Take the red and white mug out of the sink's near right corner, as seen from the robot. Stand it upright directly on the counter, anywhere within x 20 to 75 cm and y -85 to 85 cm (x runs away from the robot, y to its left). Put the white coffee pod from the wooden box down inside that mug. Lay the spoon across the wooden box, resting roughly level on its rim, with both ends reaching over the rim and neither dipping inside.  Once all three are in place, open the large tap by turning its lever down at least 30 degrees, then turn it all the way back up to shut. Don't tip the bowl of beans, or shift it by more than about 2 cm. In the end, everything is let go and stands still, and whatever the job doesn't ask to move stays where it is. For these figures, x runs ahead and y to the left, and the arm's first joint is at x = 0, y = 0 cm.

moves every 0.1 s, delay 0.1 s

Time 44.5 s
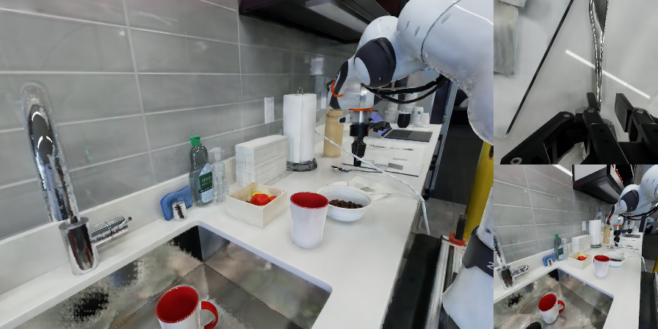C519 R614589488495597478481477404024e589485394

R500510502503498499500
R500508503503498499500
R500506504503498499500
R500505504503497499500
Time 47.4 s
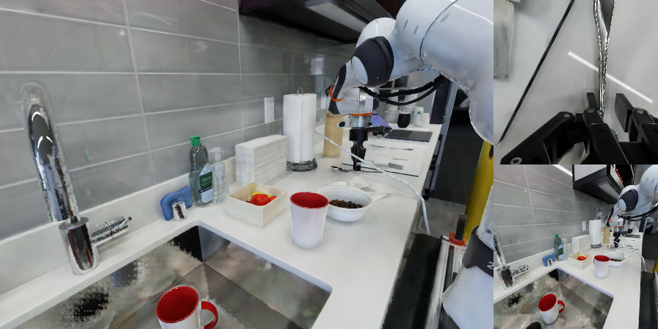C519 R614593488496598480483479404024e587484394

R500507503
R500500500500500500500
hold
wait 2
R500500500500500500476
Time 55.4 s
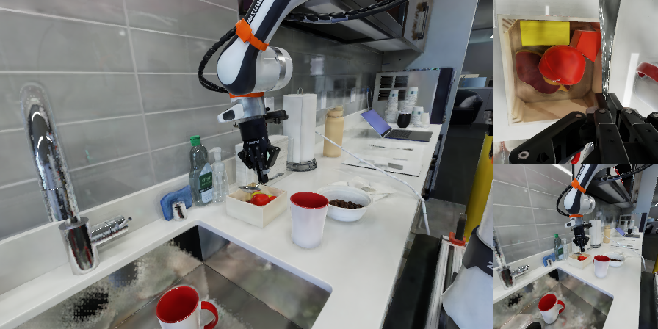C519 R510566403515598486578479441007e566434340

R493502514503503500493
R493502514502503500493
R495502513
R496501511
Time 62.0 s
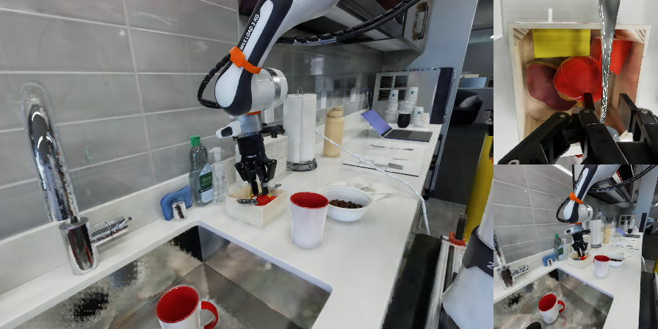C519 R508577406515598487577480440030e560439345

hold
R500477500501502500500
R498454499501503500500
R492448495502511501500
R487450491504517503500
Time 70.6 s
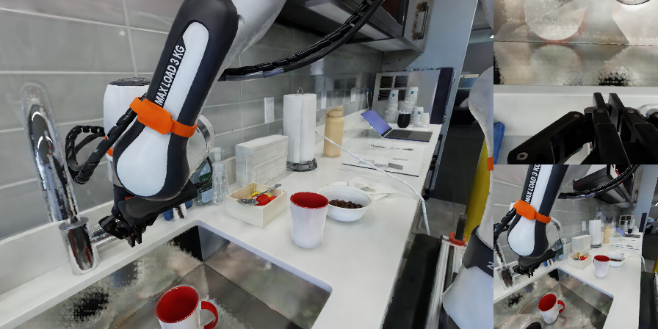C519 R434583362475595519437499422010e535450324

R494521506505501502490
R493520506505501502490
R494517506504501501490
R494514505503500500490
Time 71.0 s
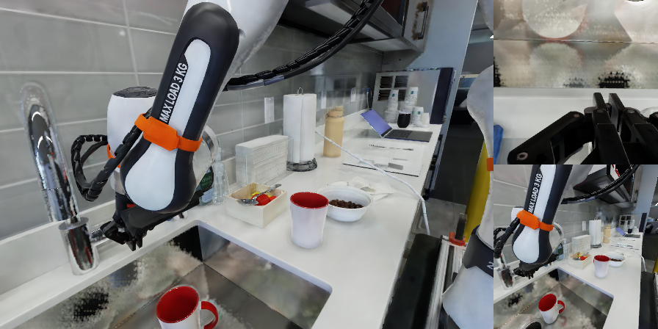C519 R433586363472594521437499423010e534452323

R495511505
R495510505
R495510505
R495510505
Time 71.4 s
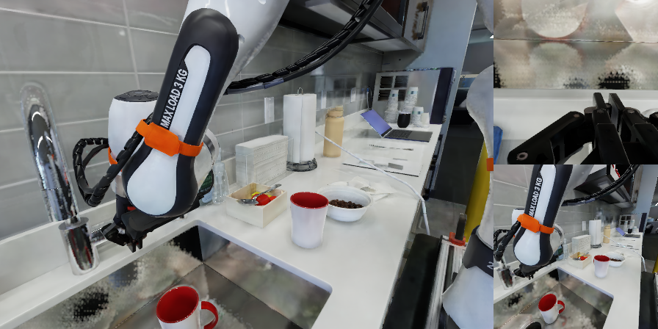C519 R433586363472594522437499422010e533452322

R495509504
R495509504
R495508504
R497504503501501498490
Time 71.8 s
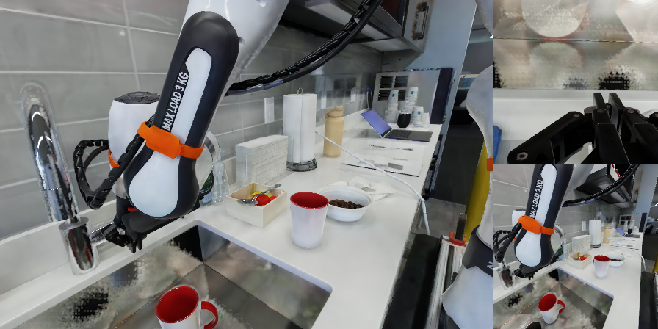C519 R433587363472593522437500422010e533453322

R499500502500501497490
R499497501499501496490
R500493500498501495490
R501489499497501494490
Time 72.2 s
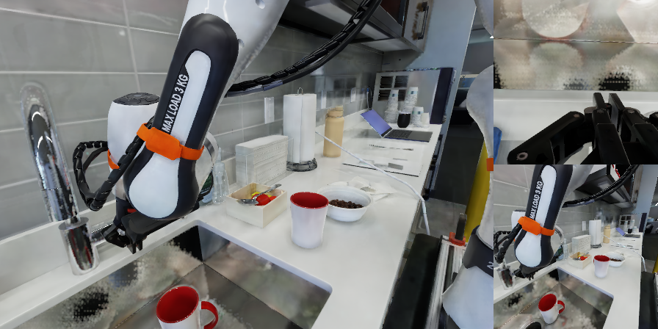C519 R433587363473594522437500422010e532453323

R502488499496501494490
R502484499496500494490
R502481498495500494490
R502480498495500494490
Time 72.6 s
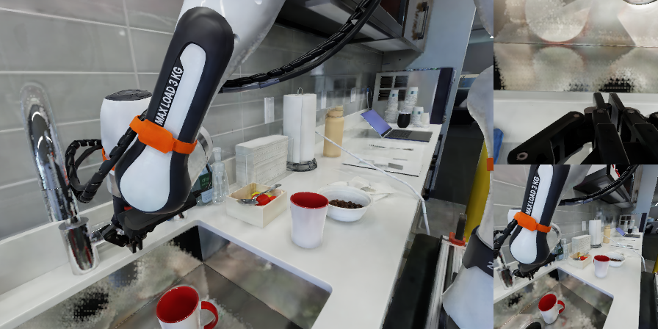C519 R433587363478595521436502423010e533453323

R502477498495500495490
R502474498494499495490
R502473499494499495490
R501471499494499495490
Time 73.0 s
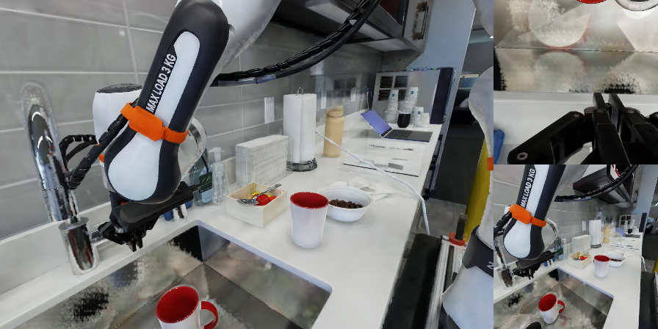C519 R434585363482597518436503423010e533452325

R500469500494499495490
R500469500495499496490
R499468501494500496490
R498467502494500497490
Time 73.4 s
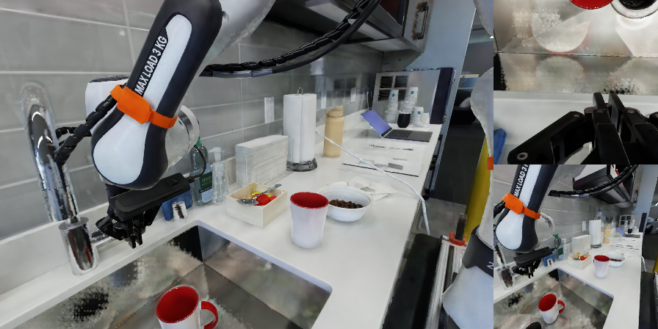C519 R434583362487598515437503423010e534451326

R497468502494500497490
R496467503495499497490
R495466504494499497490
R494467504495499497490
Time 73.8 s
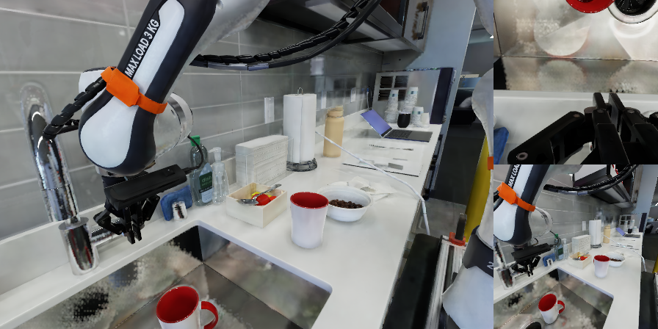C519 R434580362491599512437504423010e535451326

R493467505496500499490
R492466506497500500490
R492469506497500501490
R491467507497500502490
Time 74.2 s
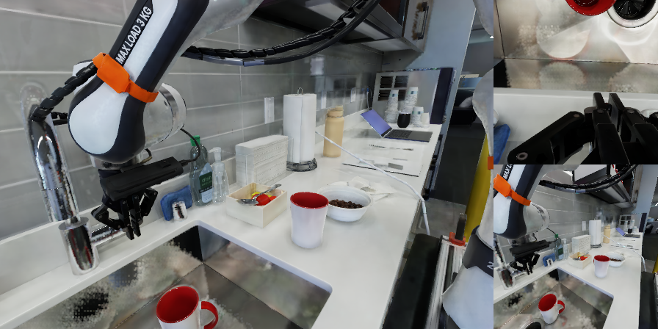C519 R434578362494599510437504422010e535451327

R490464507497500502490
R490465507498501503490
R489464508498501503490
R488462509498501503490
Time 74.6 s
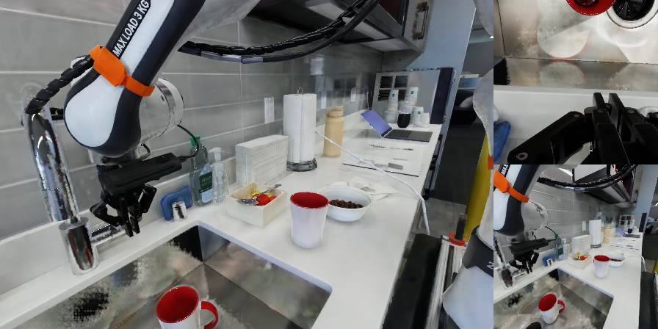C519 R434576363495599509438504422010e535451327

R488463508498501503490
R487461509498501503490
R487459510498501503490
R487461509498501504490
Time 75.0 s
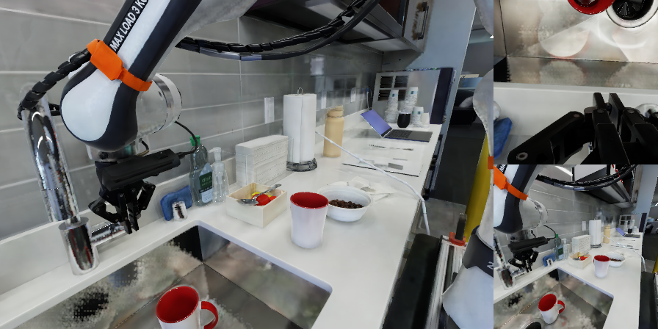C519 R433574363496600509438504422010e535450327

R487460510499501504490
R487459510499501504490
R487461509499502504490
R487459510499502504490
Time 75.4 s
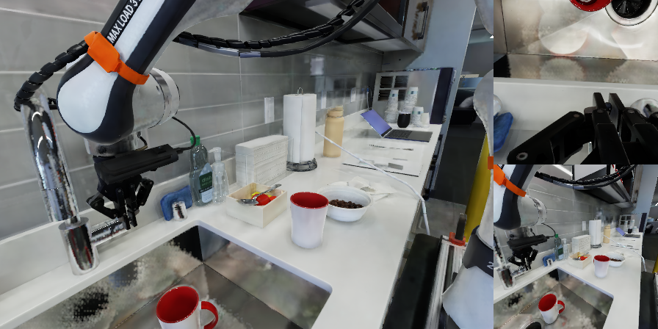C519 R433573364496600509438504422010e536450328

R486457510499502504490
R486457510499502504490
R485453511499502504490
R500500500500500500490
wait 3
R500499500500500500520
R500499500500500500520
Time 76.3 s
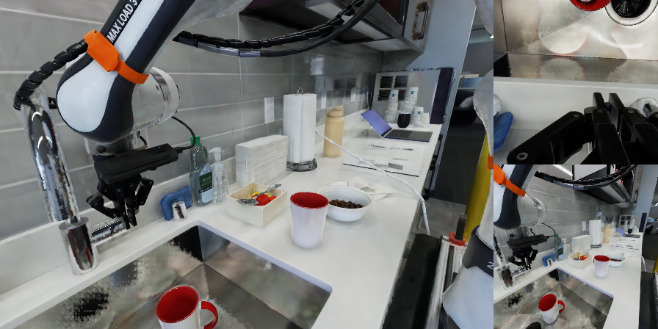C519 R433573364496600509438504422010e536450328

R500499500500500500520
R500498500500500500511
R501482499
R502467498
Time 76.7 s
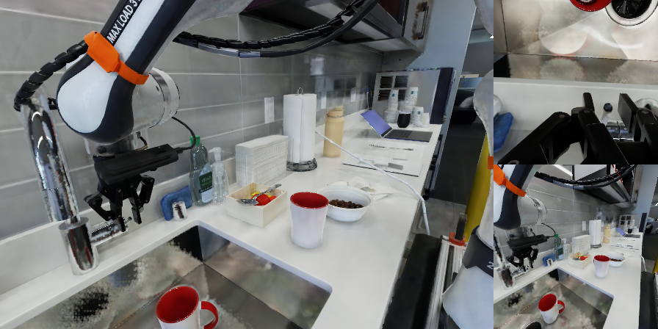C519 R433573364496600509438504422030e536450327

R505452496
R509442494
R511453494
R512469494
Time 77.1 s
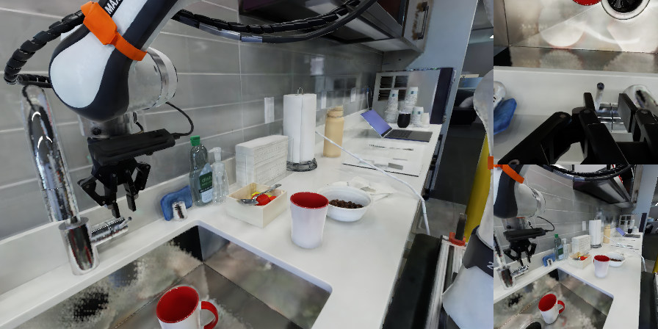C519 R431561364493599509438503421030e539447327

R511485494
R511495495500500497500
R510498495500500497500
R510497495500500497500
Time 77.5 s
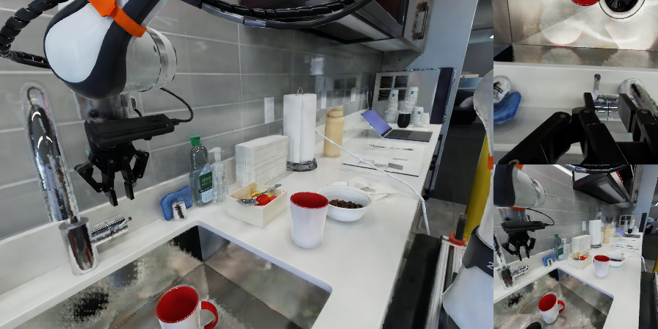C519 R432558364493599509438503421030e542445327

R508496495
R506495496
R505495498
R503497500
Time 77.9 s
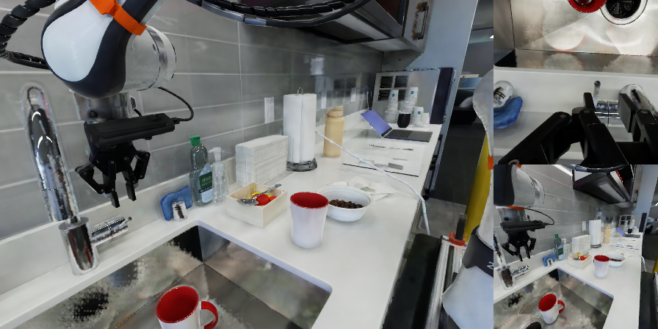C519 R433557362495600509438504421030e542444326

R502499501
hold
hold
hold
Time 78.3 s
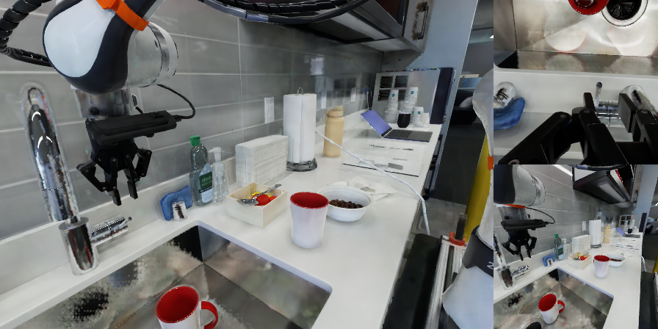C519 R434557362496600509438504422030e543444326

hold
hold
hold
hold
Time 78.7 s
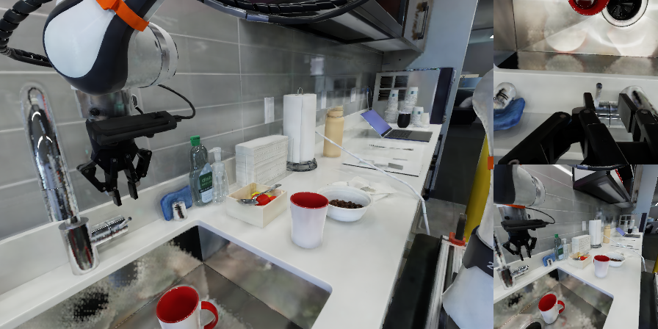C519 R434557362496600509438504422030e543444326

hold
hold
hold
hold
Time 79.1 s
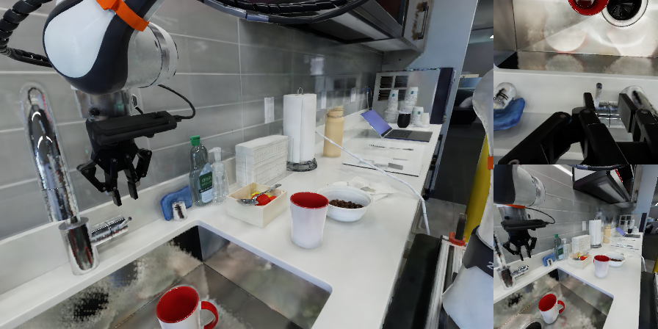C519 R434557362496600509438504422030e543444326

hold
hold
hold
hold
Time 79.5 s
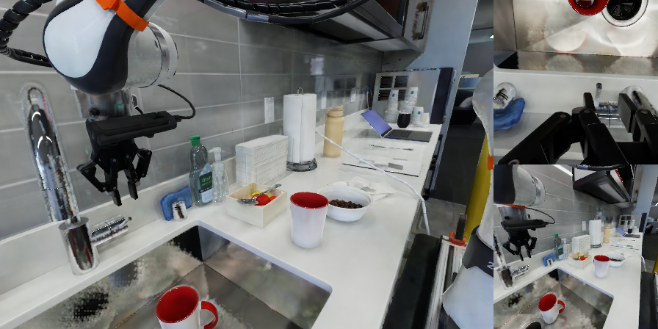C519 R434557362496600509438504422030e543444326

done
